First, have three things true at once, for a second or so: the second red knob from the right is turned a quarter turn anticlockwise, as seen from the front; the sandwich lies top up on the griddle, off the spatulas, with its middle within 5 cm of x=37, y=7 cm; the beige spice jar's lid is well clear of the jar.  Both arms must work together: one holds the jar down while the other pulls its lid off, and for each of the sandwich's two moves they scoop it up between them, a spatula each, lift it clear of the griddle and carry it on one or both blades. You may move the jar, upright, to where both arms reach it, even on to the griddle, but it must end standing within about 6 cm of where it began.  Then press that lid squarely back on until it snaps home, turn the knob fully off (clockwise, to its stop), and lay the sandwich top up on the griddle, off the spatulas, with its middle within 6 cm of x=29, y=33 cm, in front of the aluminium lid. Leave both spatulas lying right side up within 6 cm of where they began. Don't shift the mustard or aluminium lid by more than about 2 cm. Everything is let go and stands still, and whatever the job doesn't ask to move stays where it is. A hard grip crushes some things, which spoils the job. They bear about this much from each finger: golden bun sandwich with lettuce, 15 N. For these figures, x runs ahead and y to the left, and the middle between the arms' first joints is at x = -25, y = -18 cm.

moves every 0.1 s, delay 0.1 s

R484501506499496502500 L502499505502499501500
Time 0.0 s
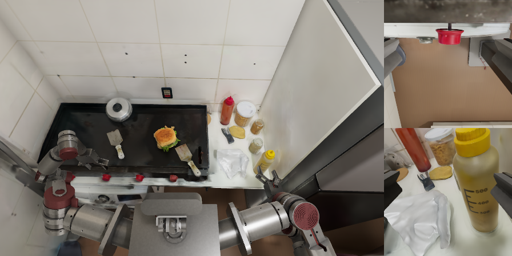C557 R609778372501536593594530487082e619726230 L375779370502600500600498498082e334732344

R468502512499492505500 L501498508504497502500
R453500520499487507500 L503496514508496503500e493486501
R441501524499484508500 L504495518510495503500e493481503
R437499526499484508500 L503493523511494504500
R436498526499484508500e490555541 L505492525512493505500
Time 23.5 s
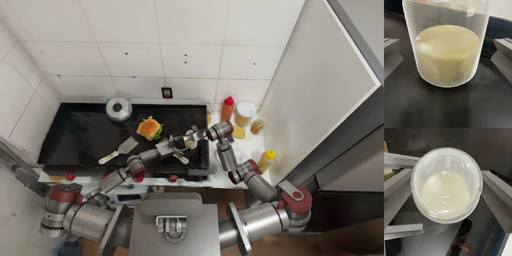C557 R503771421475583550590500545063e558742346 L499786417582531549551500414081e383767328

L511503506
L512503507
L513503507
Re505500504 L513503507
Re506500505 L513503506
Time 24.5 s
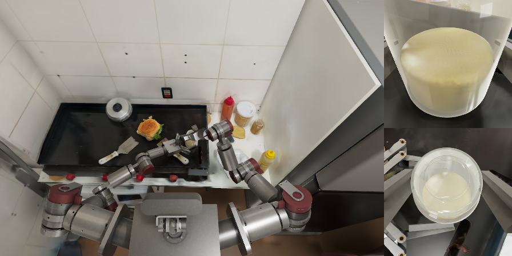C557 R504771422476583551590499544063e560742347 L509789423582531549551500414081e390764334

L500500500500500500460
hold
hold
hold
hold
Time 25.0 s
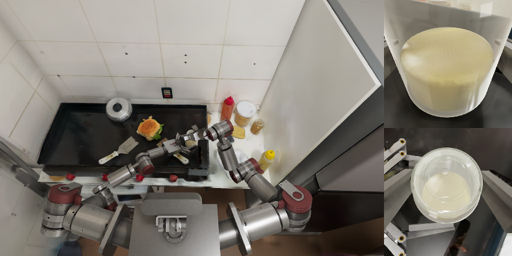C557 R504771422476583551590499544063e560742348 L509790423582531549551500414081e390764334

R500494500 L500502500
R500488500 L500504500
R500484500 L500504500
R499483501 L499504500
R502475493504500502490 L499503500
R507468485507500504490
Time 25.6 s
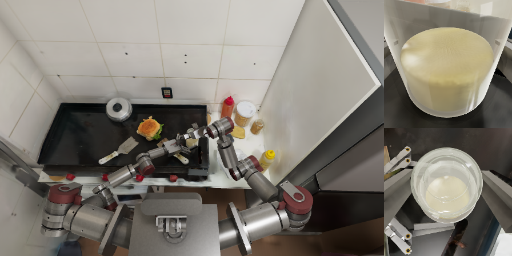C557 R504765421476582551590499544063e559740349 L510789423582530549551500414081e390764334

R514468472513500507490 L500499500
R520469461518500509490 L499497500e496498504
R518481465514500507490 L499497500e495498504
R513488475510500505490 L499499501
R507494488505500502490e510509497
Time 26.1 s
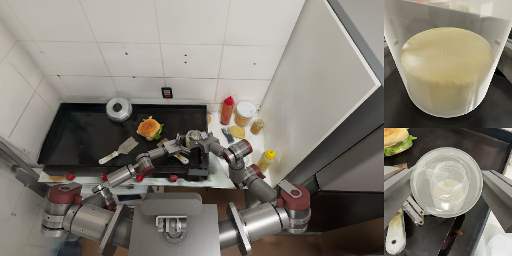C557 R511749406466564569590500545063e563750342 L510789422582530548551499414081e389764335

R503500497e505501502
hold
hold
hold
hold
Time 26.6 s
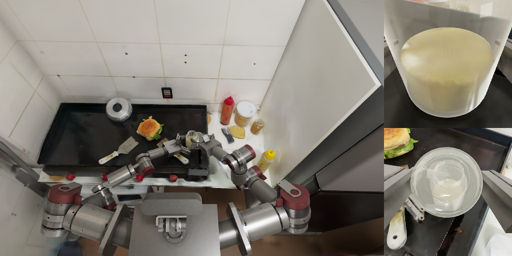C557 R512748404465562571590499544063e565752341 L510789422582530548551499414081e389763335

hold
hold
hold
hold
hold
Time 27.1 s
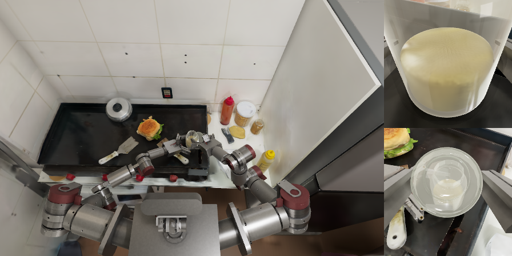C557 R512748404465562571590499544063e566753341 L510789422582530549551499414081e389763335

hold
R495509510
R491518521
R489527527
R488532531
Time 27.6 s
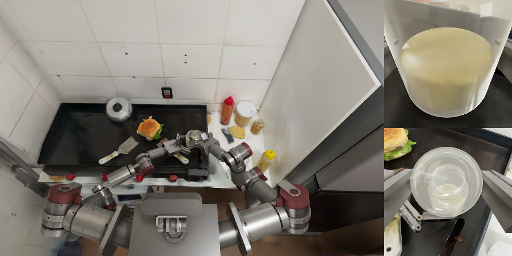C557 R509752410465561571590499545063e568755340 L510789422582530549551499414081e389763335

R491530523
R494527514
R496520509e512506500
R498513506e510503503
R498506508
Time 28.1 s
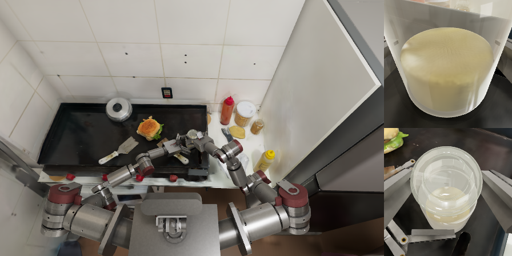C557 R505766419465562571590499544063e573759338 L510789422582530549551499414081e389763335

R496503509
R496502507498500499490
R497502505496500498490
R499502503493500497490
R499503501490500495490
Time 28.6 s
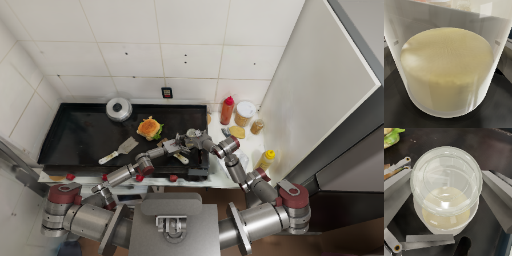C557 R504769422467566567589499545063e571756341 L509789423582530549552499414081e389763335

R499502501489500495490
R499502500489500495490
R499502500490500495490
R499501501491500496490
R499502499495500498490
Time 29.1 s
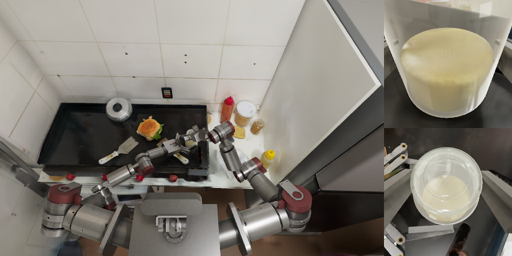C557 R504771422474581552589500545063e564744349 L509789423582530549552499414081e389763335

R500504498
R501507497
R502507497
R502505498
R501504498
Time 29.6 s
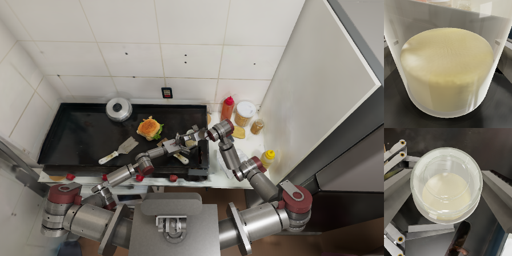C557 R504771422474582551589500545063e564743350 L509789423582530549552500414081e389763335

R501504498
R501503499
R501503499
R501503499
R501503499
R501503498
R501501498 L500499500500500500514
R501499499
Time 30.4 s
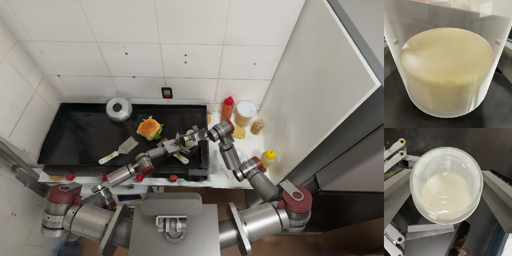C557 R504772422474582551589500545063e564743350 L509790423582531549551500414081e389763335

hold
hold
L491496496
L483492491
R500493499 L479490488
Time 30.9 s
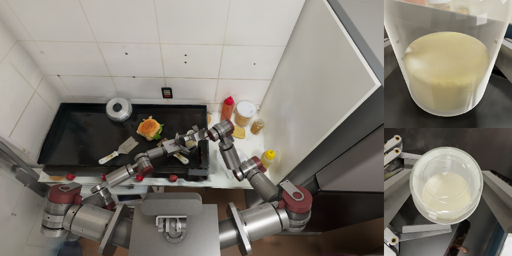C557 R504772422474582551589500545063e564742350 L507787421582530549551500414081e387764334

R500485500 L476490487
R500483500 L477492488
R499481500 L479493490
R499489500 L488497495
R499496501 L496501499
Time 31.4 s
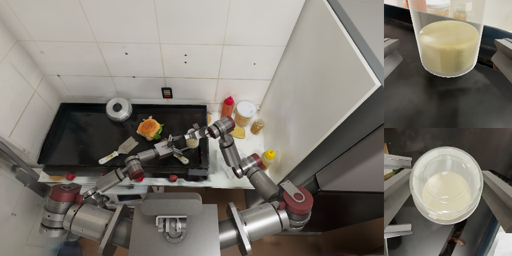C557 R505767421476583550590500544063e563739352 L498781415582529548551500414081e378766329

hold
hold
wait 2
R508488500 L493496495500498496500
R516477500 L486492490499496492500
R529476503501505500490 L477491482498493487500
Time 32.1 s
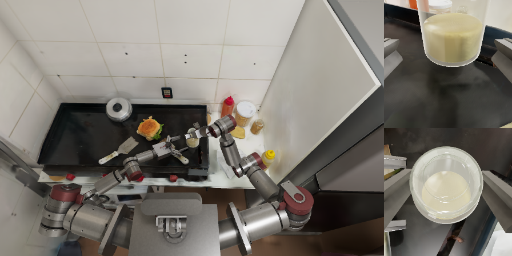C557 R507763421475583549589500545063e563737353 L495780414582527550552498415081e376768324

R539480505501510500490 L471488477498491483500
R552490508500517500490 L468490474497491482500
R561498509500522500490 L467489473497490482500
R564501510500522499490e509507500 L466493472497489483500
R564502510500522499490e508507499 L467496471496489483500
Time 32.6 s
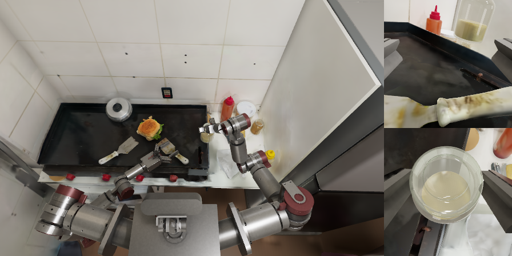C557 R532756424490583555598499519063e569736357 L479772402577503563562478425081e371773295

R562507508499522500490 L469500469495489485500
R562510508500521500490 L469503468494489487500
R562515508500519500490 L470507468493489488500
R561520507499518500490e515516493 L471511467493489489500
R561524506500517500490e513519489 L471515465492488491496
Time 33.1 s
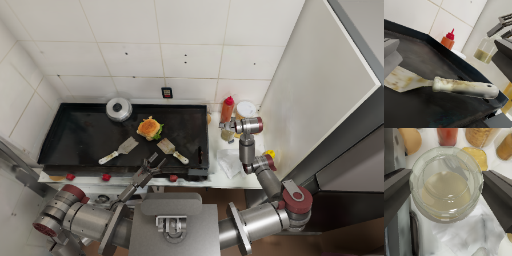C557 R565760429511583555598500480063e577741357 L462771387561490578567455441081e372766265

R557528505500516500490 L471517464492488492500
R558530505499516499490 L472518463491488492495e499473465
R559530505499515499490 L472519463491488492500
R559530505499515500490 L472520465491489491500
R559530504499515500490 L473519466492489493500
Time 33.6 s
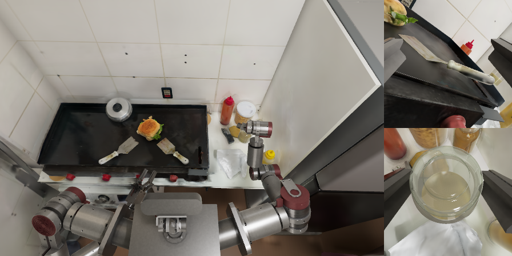C557 R595775432527583549588500453063e587750352 L447779368541493591569437464077e373753246

R553531504500513499490 L474519470493490495500
R546533503500512499490 L475520474494491495500e495490493
R532537501499508500490 L473527479495491497495e493499501
R521539501499505500490 L471534482495491499495
R510542499 L474535489497493501500
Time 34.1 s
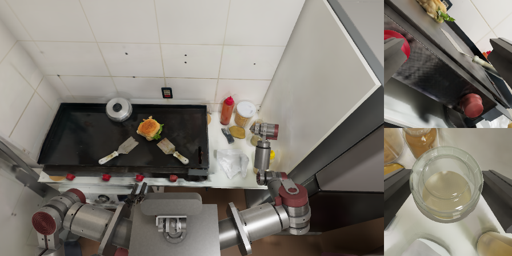C557 R618792434536583542576500435063e595756346 L433791354523501597568428485074e372747241

R504545498 L478535496499495502500
R501541498 L484526500500496502500e496516516
R500534498 L489517501500497502500e494513515
R500519498 L495508501
R500505499 L499501501
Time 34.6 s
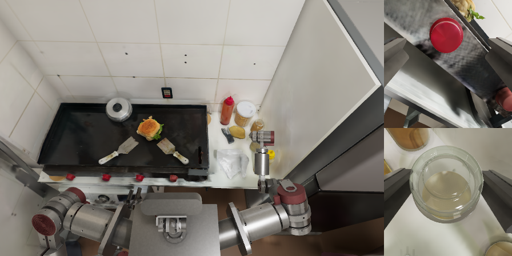C557 R621811434537583541575499434063e597762339 L423805352515504599570429492072e372752246

hold
hold
R500503500 L502501509
R500505500 L504502519
R500505499 L505501524
R500505500 L505501525e497513516
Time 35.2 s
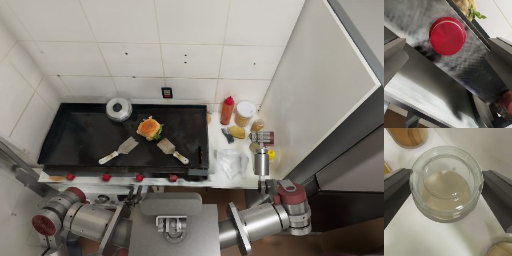C557 R621813434537583541575499434063e597762339 L424806357515504599571430492072e372754248

R500505500 L504501520e495512516
R500505500 L503499515
R500505500 L502499513
R500505500 L502500512
R500503499500500500520 L501500507500500500460
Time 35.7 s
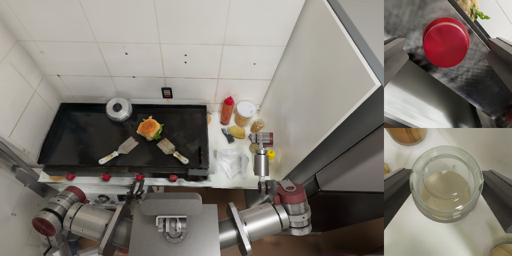C557 R621816434537583541575499434063e597763338 L426806366515504599571430492072e372758253

R500501499500500500520 L500500502500500500460e496502505
R500501500500500500518 L500500500500500500460e496502504
R500500500500500500505 L500500500501500500460
R500500500 L500500500501500500460
L500499501500500500460
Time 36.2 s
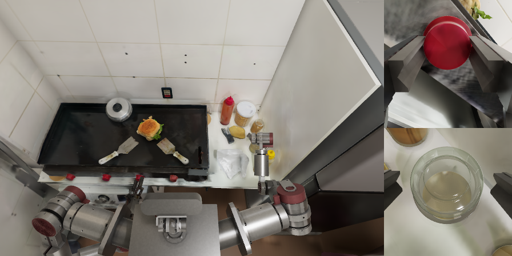C557 R621816434537583542575500434082e597763338 L426807367515504599571430492041e371759255

hold
hold
hold
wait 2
R499496499 L500500500501501508490
R498492499 L500500500503501517490
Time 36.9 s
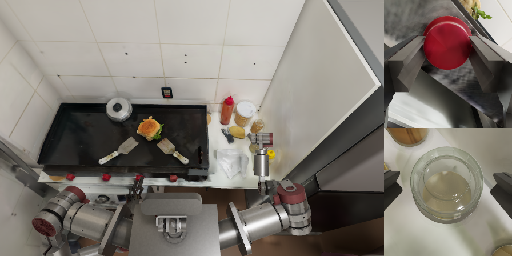C557 R621815434537583542575500434082e597763338 L426807367515504599572432492041e371759255

R498490499 L500500500505501528490
R498488498 L500500500505501536490
R498487498 L500500500506502539490e502498497
R498487499 L500500500506502541490e501499499
R498485498 L500500500507502542490
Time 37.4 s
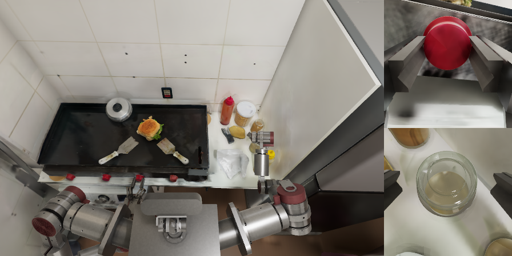C557 R620810433537583541575500434082e597762339 L426807367516504599598490485041e374758252

R498482497 L500500499507502542490
R497478497 L500500500506501541490
R496476497 L500500500506501538490
R496479497 L500500499505501530490e498500501
R497482498 L500500500503501523490e494501503
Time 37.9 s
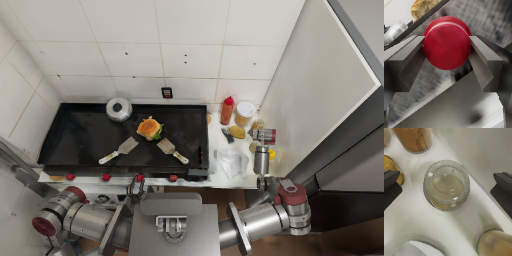C557 R618800431537583541575499434082e596760342 L426807367516504599575564485041e378757250

R498486498 L500500500502501518490
R498490499 L499500500502501515490
R500495500 L500500500502501508490
Le496502503
hold
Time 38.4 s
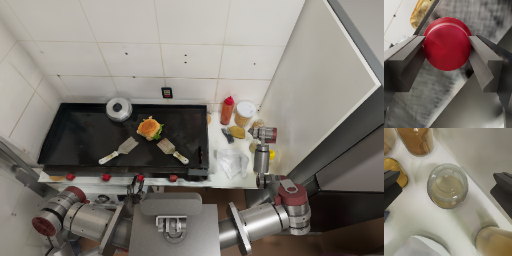C557 R617795431537583541575500434082e595758344 L426806367516504599557581487041e377757250

hold
hold
hold
R487498500501497499500 L500500500500500501521
R475496501501494499500 L500500499500500501521
R460495503502491499500 L499500494500500500518
